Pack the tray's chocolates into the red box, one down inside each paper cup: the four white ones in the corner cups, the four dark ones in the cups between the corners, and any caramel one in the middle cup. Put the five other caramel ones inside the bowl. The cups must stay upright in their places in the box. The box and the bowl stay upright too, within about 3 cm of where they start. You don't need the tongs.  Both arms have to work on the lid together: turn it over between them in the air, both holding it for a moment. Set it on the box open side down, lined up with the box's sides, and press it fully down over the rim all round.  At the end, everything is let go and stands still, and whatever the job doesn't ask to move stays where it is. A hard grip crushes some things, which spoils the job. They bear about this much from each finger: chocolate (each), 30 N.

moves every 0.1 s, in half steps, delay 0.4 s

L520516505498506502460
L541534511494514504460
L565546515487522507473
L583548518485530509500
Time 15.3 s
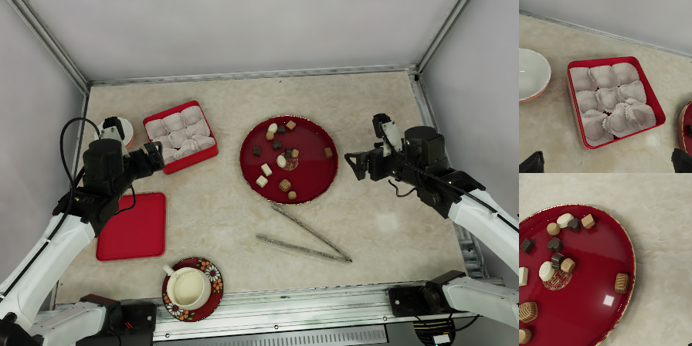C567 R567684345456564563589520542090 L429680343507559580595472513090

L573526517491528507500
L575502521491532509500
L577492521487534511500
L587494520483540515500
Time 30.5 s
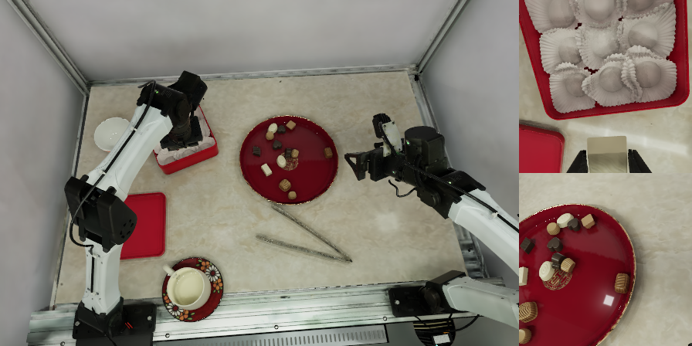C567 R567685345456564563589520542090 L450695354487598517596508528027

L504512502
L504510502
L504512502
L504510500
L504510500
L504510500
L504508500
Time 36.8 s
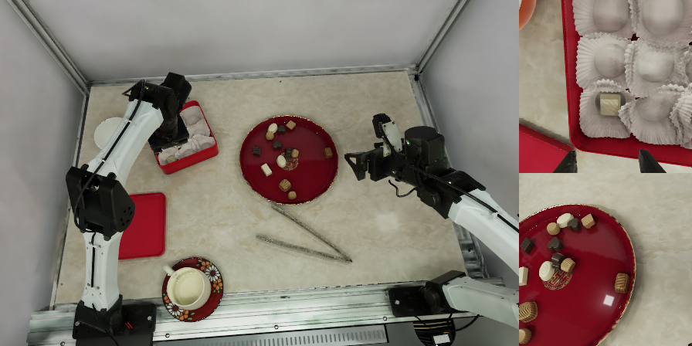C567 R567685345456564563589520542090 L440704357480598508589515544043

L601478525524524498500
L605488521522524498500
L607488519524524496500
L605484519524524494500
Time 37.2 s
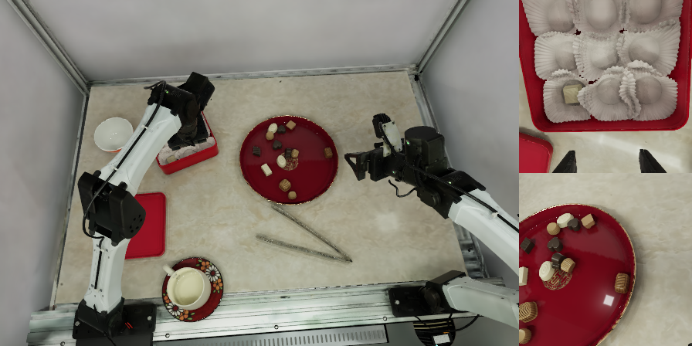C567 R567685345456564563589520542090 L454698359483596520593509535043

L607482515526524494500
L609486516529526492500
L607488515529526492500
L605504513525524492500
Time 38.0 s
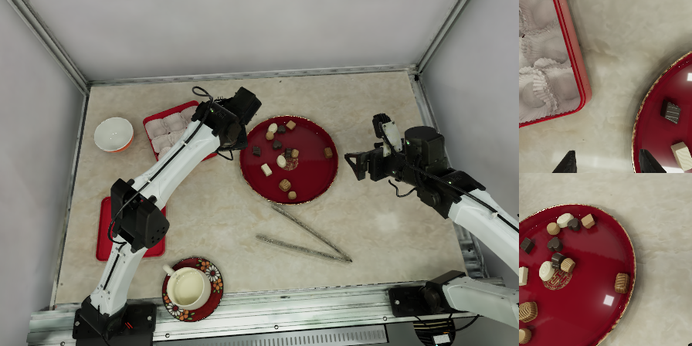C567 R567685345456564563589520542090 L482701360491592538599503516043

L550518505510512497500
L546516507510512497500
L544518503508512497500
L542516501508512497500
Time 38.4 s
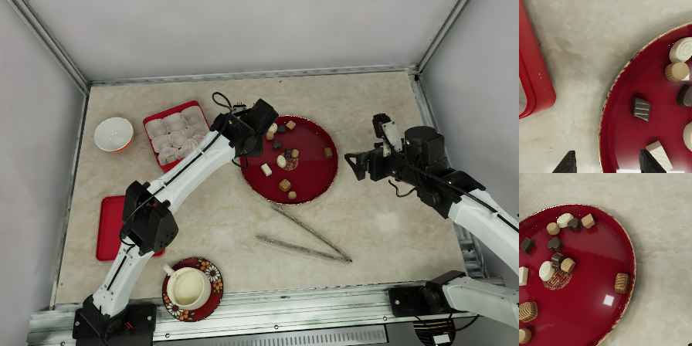C567 R567685345456564563589520542090 L491707359494591541599502510043

L540512501506510496500
L538508501506510496500
L538506501506510496500
L538502501508510497500
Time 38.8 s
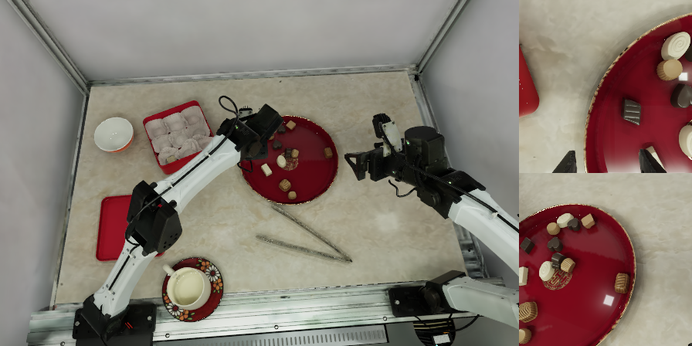C567 R567685345456564563589520542090 L494711359495590543600502508043

L538496503508510495500
L534494502508510497500
L528494502506508496500
L524494502506508498500
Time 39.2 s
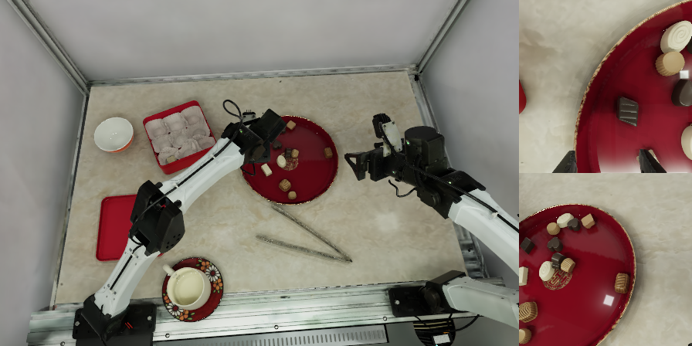C567 R567685345456564563589520542090 L495714359495590542600502507043

L524492502506508498500
L524490502506508498500
L524490502506508496500
L522490502506506496500
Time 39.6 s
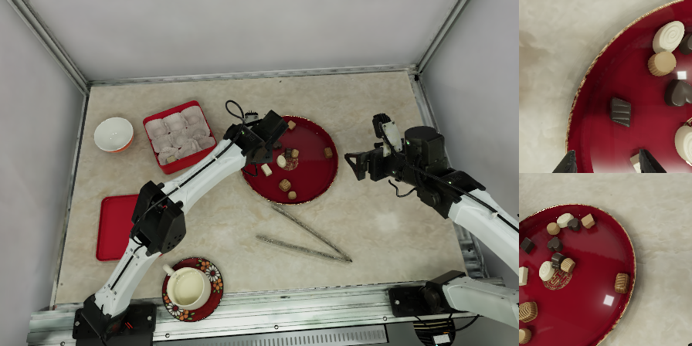C567 R567685345456564563589520542090 L496715359496590543600502506043

L518488503504504496500
L508492503
L502492502
L500492504
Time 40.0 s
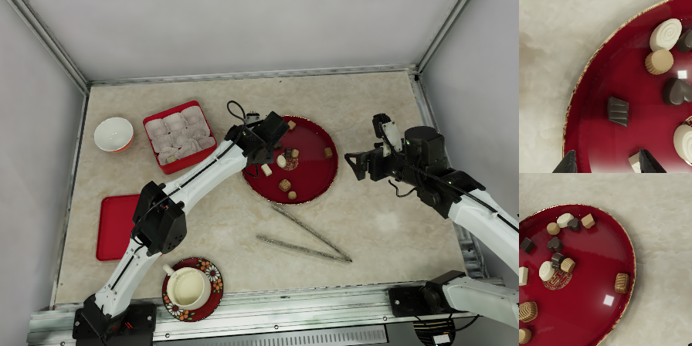C567 R567685345456564563589520542090 L498715359497590544600501504043

L500492504
L500494504
L498496502
hold
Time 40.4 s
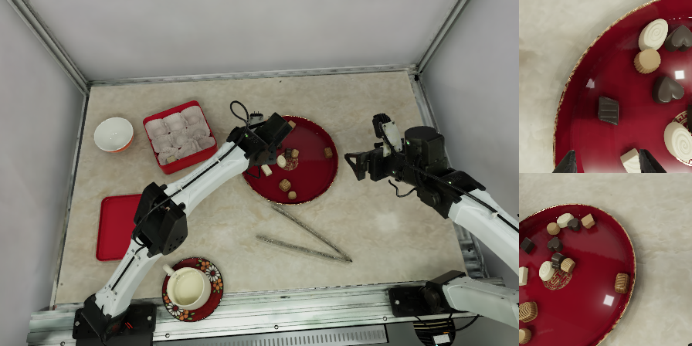C567 R567685345456564563589520542090 L499714359498589545600501503043

hold
hold
hold
L497522510
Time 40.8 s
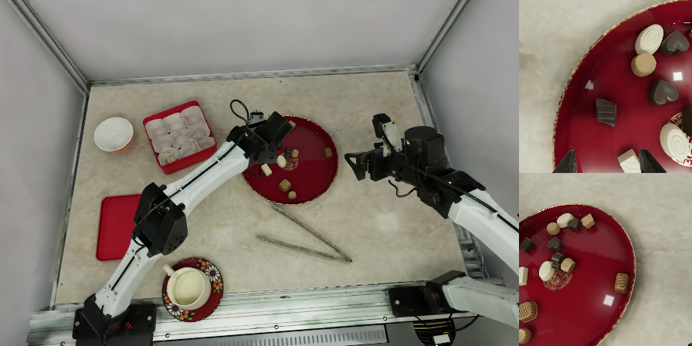C567 R567685345456564563589520542090 L500713359499589546600500503043

L499540518
L499548520
L500550524
L498538528
L498526528
L500518528504500496500
L502514524504502494500
L504512522504502494500
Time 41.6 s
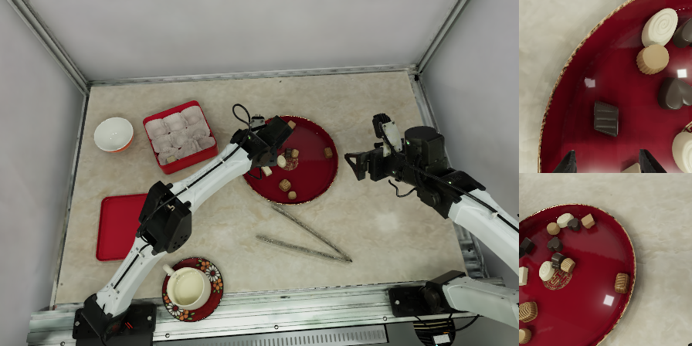C567 R567685345456564563589520542090 L500721360497590544600502502043

L503510518
L499516516
L497522516
L495526514
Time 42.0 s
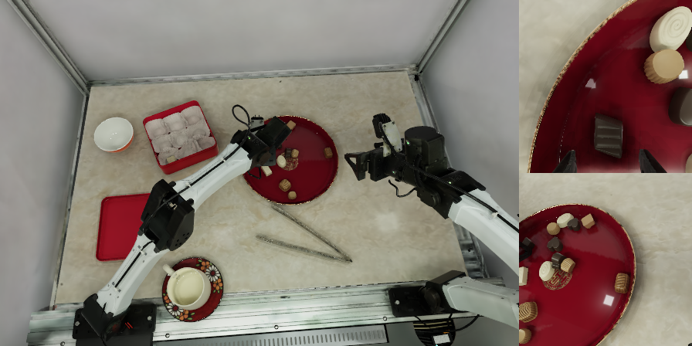C567 R567685345456564563589520542090 L500724363498589545600502502043

L497522512
L499512510
L501502510
L501502510
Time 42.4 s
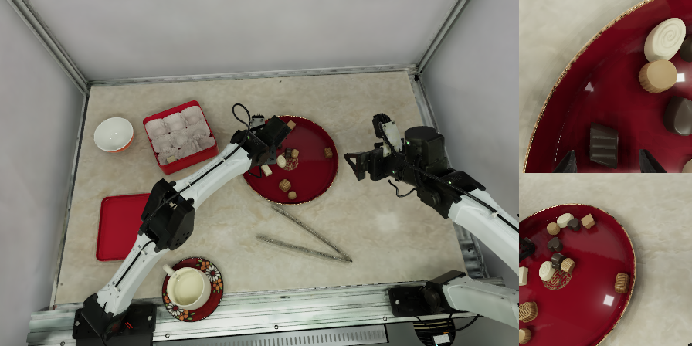C567 R567685345456564563589520542090 L500726364498589546600501502043

L501502510500500496495
L501502510500500496495
L501502508500500498494
L500502504500500498494
L502502500498502498494
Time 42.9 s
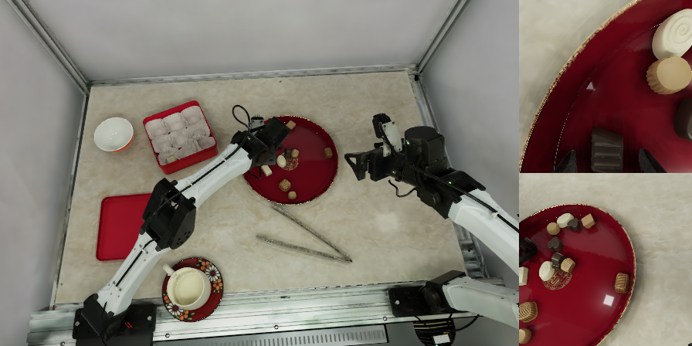C567 R567685345456564563589520542090 L500727364498589546600502502042

L502502496498502498494
L500502496498502500494
L500502496498500500494
L498502496498500502494
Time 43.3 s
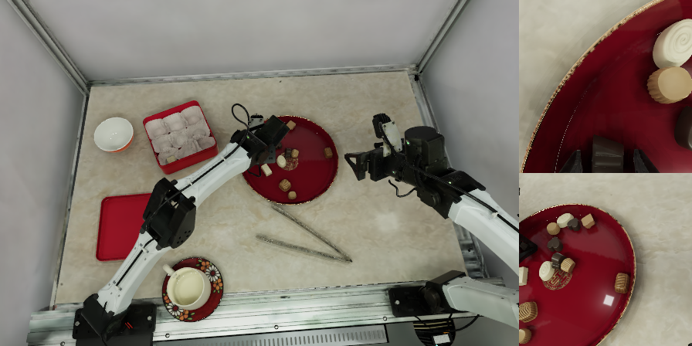C567 R567685345456564563589520542090 L500727366498588547600500503033

L498502496498500502494
L498502496498500502494
L496502496498500502494
L496502496500500502495
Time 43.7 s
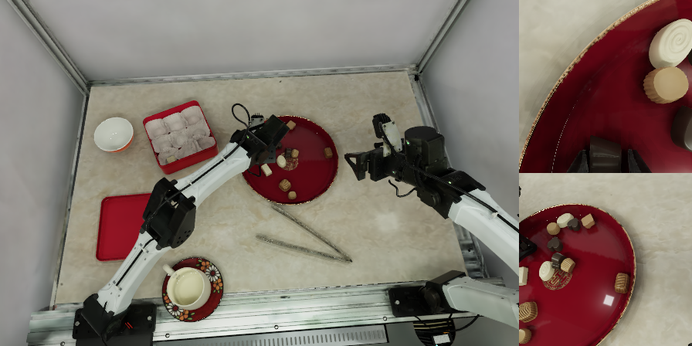C567 R567685345456564563589520542090 L500727366499589546600500502026

L496502496498500502495
L496502496498500502507
L498502496
L498502496
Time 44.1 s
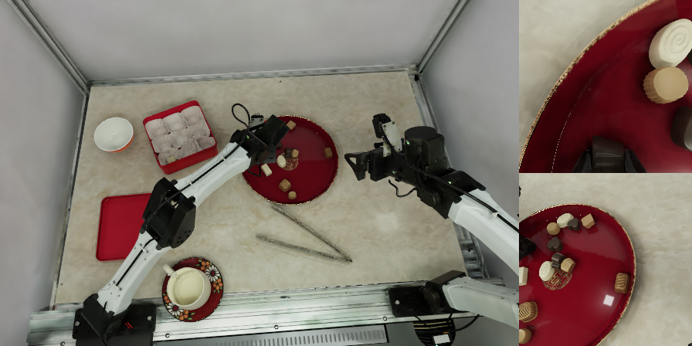C567 R567685345456564563589520542090 L500727366499589546600500502022

L498500498
L498502498
L498500498
hold
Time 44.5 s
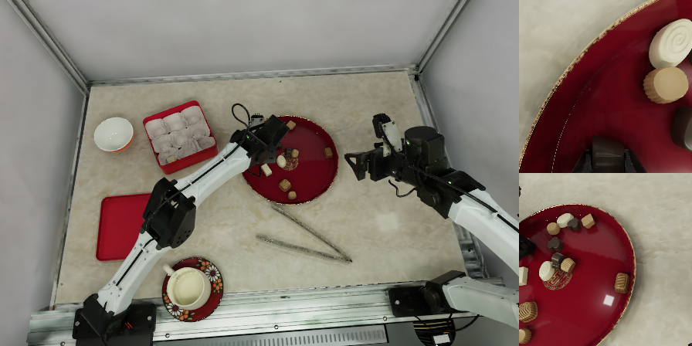C567 R567685345456564563589520542090 L500727366499589546600500502022

hold
hold
hold
hold
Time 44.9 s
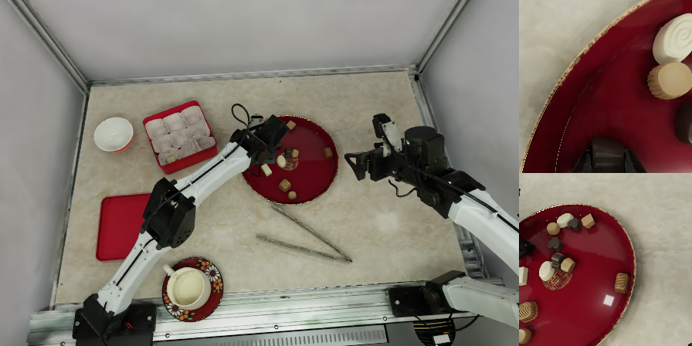C567 R567685345456564563589520542090 L500727365498589545600501502022

hold
hold
hold
L502476500
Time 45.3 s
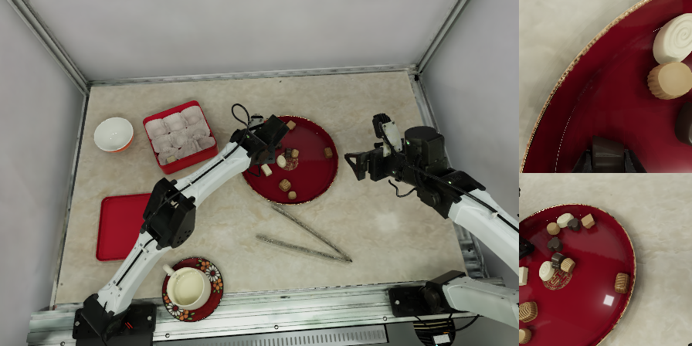C567 R567685345456564563589520542090 L500727365498589545600501502022

L502452496
L492414495502500498500
L484386497504502496500
L461372507506508494500
L440352522511514489500
L448360525513512487500
L442370532515520487500
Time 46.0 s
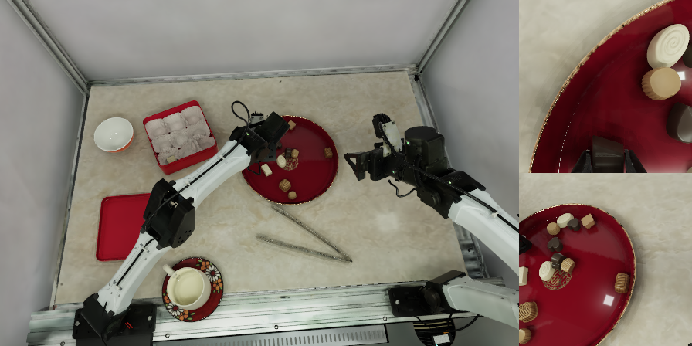C567 R567685345456564563589520542090 L500723365498589545600501502022

L450394535513528487500
L454426523509534491500
L446434524507540490500
L438430530509546489500
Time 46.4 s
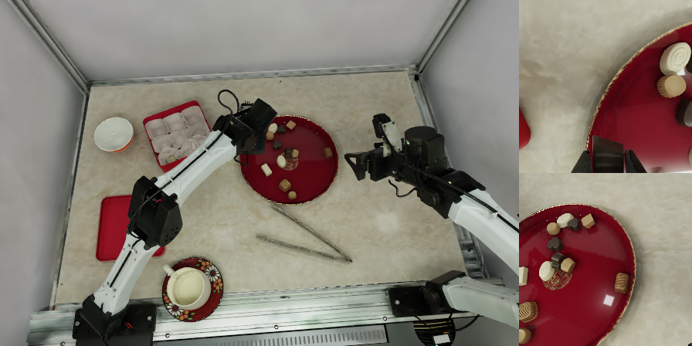C567 R567685345456564563589520542090 L490709369502589546600499498022

L456428523511540487500
L454424527513544487500
L454428525511550487500
L469436516509544489500
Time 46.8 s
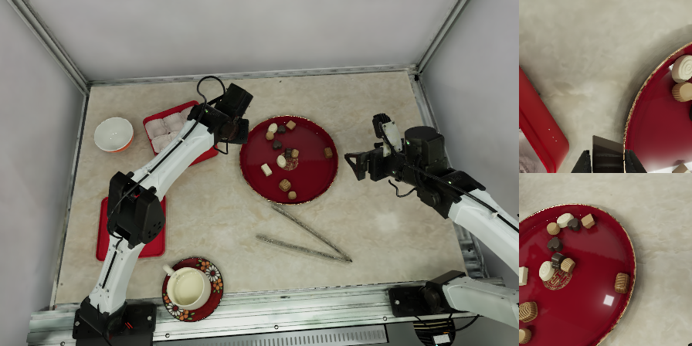C567 R567685345456564563589520542090 L480707372510590542599497483022

L457444515507542490500
L447446518507540490500
L459450513505536490500
L451478513498528494500
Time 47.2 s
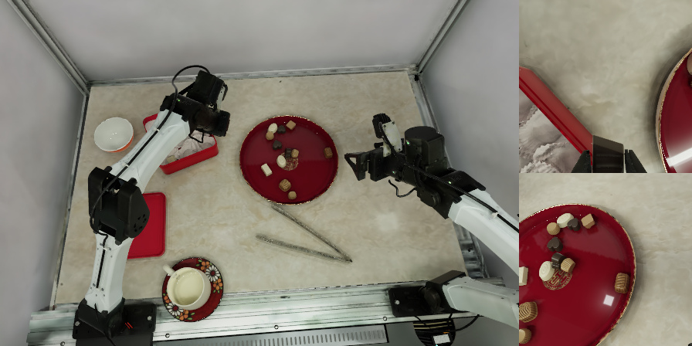C567 R567685345456564563589520542090 L470705377520590539594494467022

L449512509490522497500
L468532498486518499500
L481554489480514501500
L493558485478510500500
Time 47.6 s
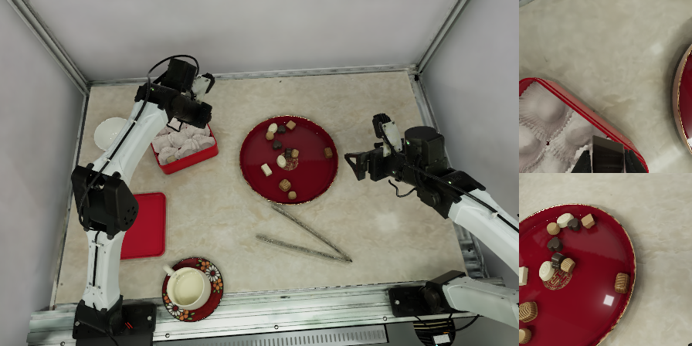C567 R567685345456564563589520542090 L460699381527588538589492455022

L505554488482508499500
L509554489482506499500
L507552484484504499500
L507540490488502497500
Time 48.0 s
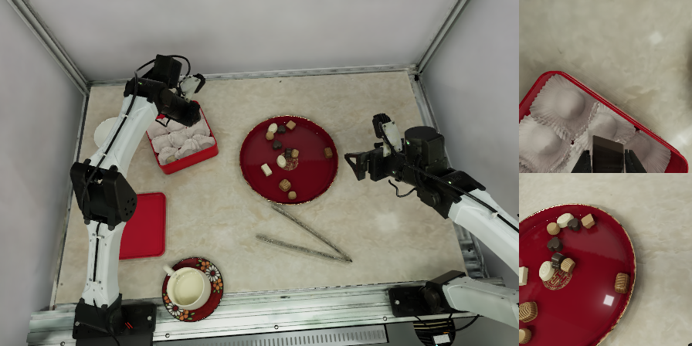C567 R567685345456564563589520542090 L454707382527592529587490451022

L507530492490502497500
L506520494494502496500
L506514496
L505510492
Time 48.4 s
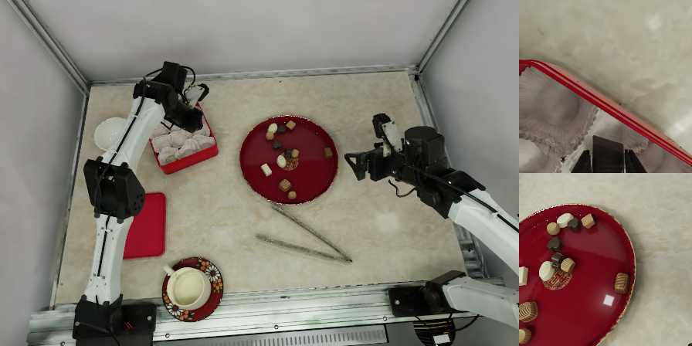C567 R567685345456564563589520542090 L454718382525595521586488451022

L504508494
L504506496502502494500
L504498500504502494500
L504496502504502494500
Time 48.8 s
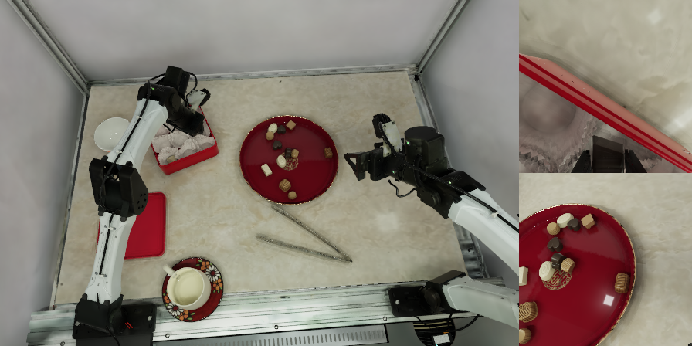C567 R567685345456564563589520542090 L454722381525595518586487451022

L502492500504502494500
L502492498
L500492496
L500492494500502496514
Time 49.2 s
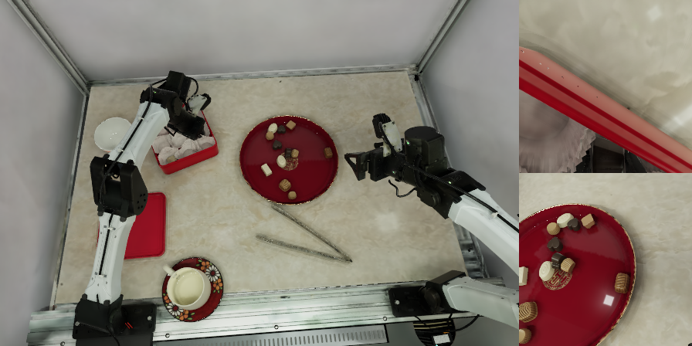C567 R567685345456564563589520542090 L454726381525595517586486451022

L500492494500500498508
L500490494500500498505
L500488496
L500488494
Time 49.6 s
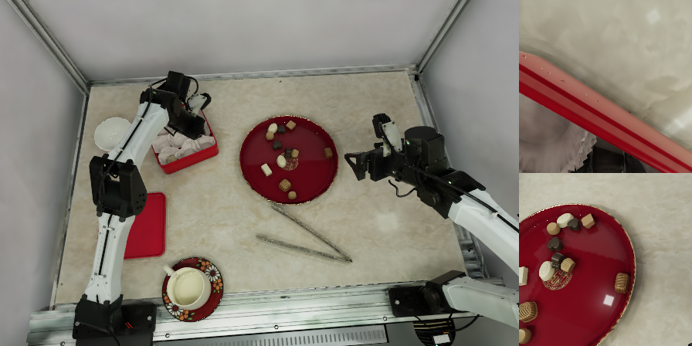C567 R567685345456564563589520542090 L454726381526595518586486451025

L500488494
L500488494
L500490496
L500490496
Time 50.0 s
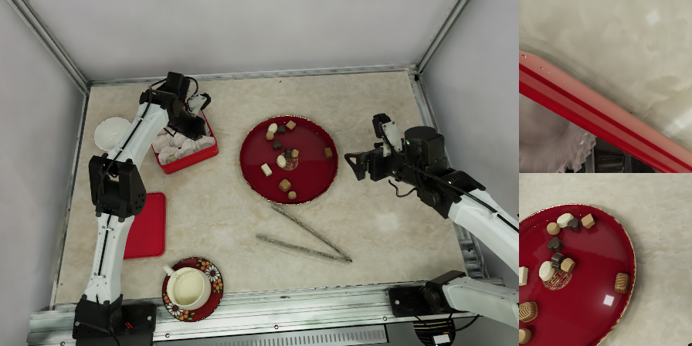C567 R567685345456564563589520542090 L454726381526595519586486451031

L502490496
L502490498
L502490500
L502490502
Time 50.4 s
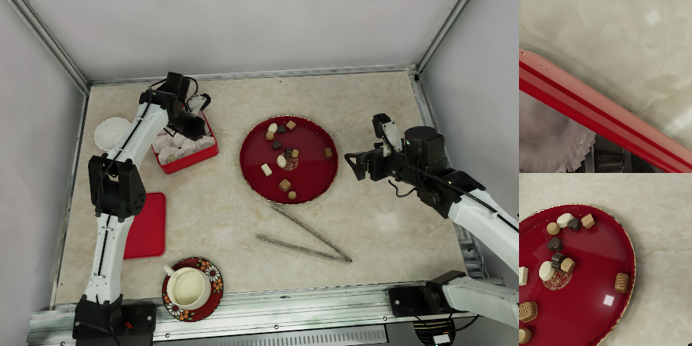C567 R567685345456564563589520542090 L454726381526595518586486451031

L502490504
L502492506
L502494506
L502496506
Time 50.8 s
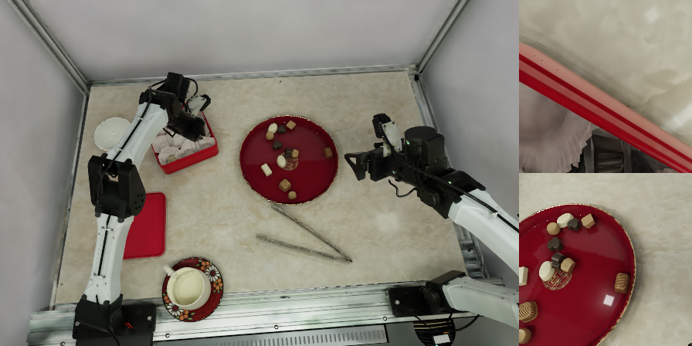C567 R567685345456564563589520542090 L454726380526595517586485451031

L502498506
L502498506
L502498506
L502498506
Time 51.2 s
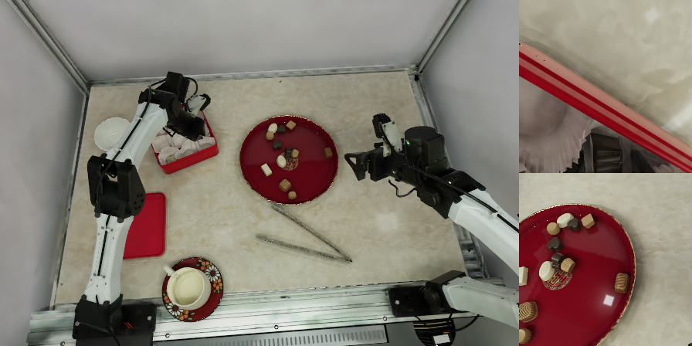C567 R567685345456564563589520542090 L454725380526595518586485451031

L502498506
L502498506
L502498504
L502498504
L502498504
L502498504
L502498504
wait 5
L502488500
L504474500
L504450498502500498500
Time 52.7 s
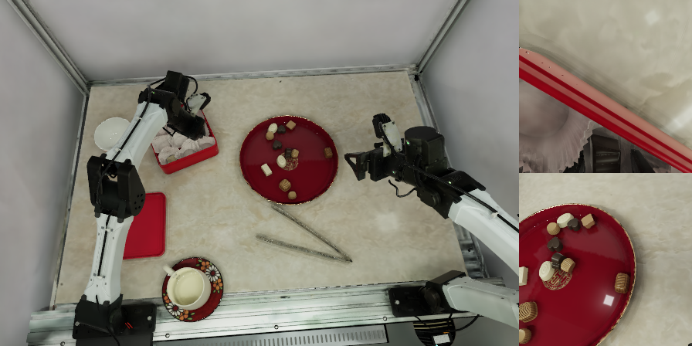C567 R567685345456564563589520542090 L454725381527595518586486451031

L505444490500500498500
L501434480500500498500
L501408480506500496500
L518384477512504495500
L534372474517506493500
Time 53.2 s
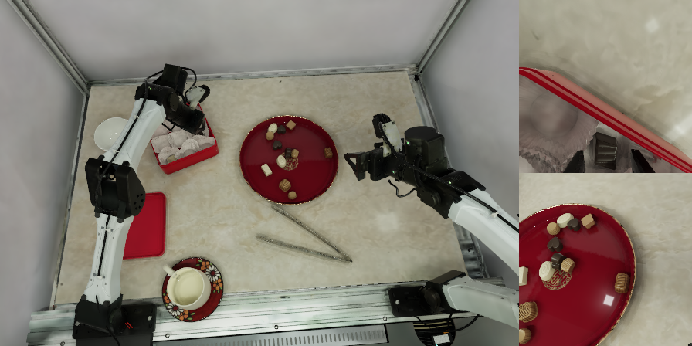C567 R567685345456564563589520542090 L455718383528593523585487450031

L559410460508504495500
L578458447496502496500
L586500442486500499500
L586526440480492501500
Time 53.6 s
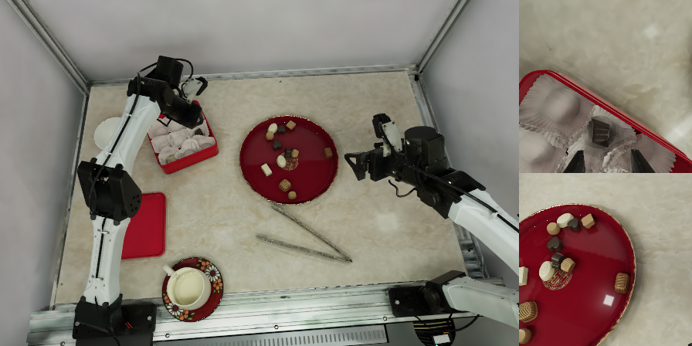C567 R567685345456564563589520542090 L455702383530590530585489449031

L576532439478484500500
L560530446480478503500
L558530444480474503500
L560520448484470503500
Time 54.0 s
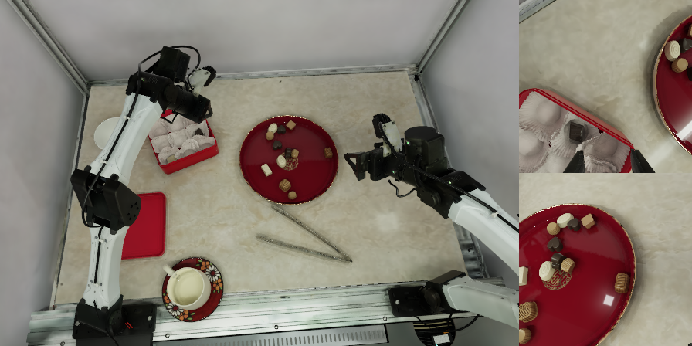C567 R567685345456564563589520542090 L468693377535588532583487446031

L555514452486470503500
L560516450488470503500
L560524446486470503500
L552528449488470503500
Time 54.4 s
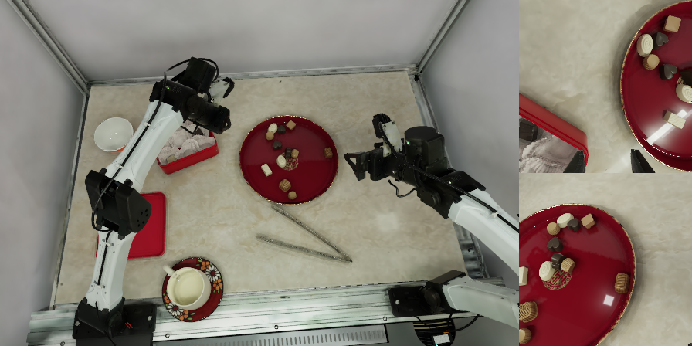C567 R567685345456564563589520542090 L479696369534591526587481454031

L552530447488470503500
L552532447488468503500
L547528453490470503500
L550524447490470505500
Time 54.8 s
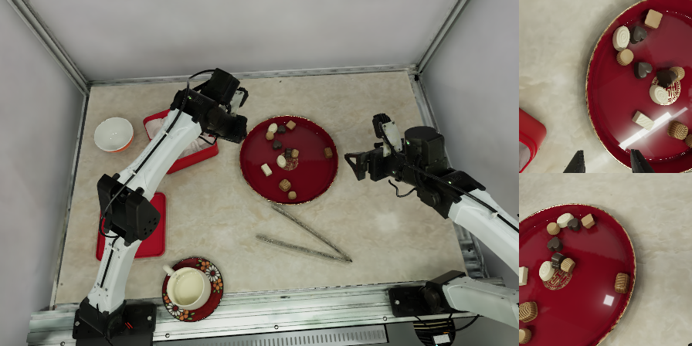C567 R567685345456564563589520542090 L491698361532592523591477465031

L550526441490470505500
L544528443489472507500
L544530437489474509500
L543528435487474509500
